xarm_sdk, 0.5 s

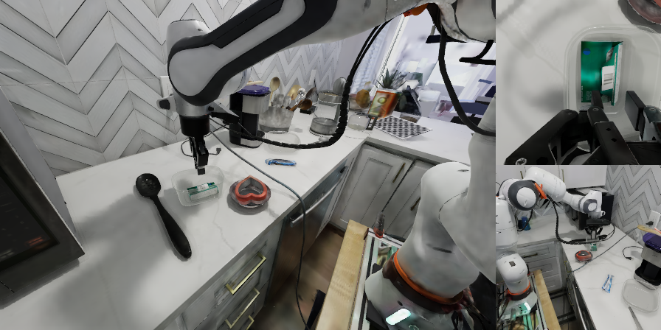R 581 133 103, 0 -1 -100, -88 47 0, 29. Camera 209 431 408, 47 -70 -53, -81 -59 6
arm.set_servo_cartesian([580.9, 133.0, 103.0, -179.8, -0.3, -118.1])
arm.set_gripper_position(283)

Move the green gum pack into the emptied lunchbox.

arm.set_servo_cartesian([578.6, 135.2, 59.7, -179.8, -0.3, -117.8])
arm.set_gripper_position(280)
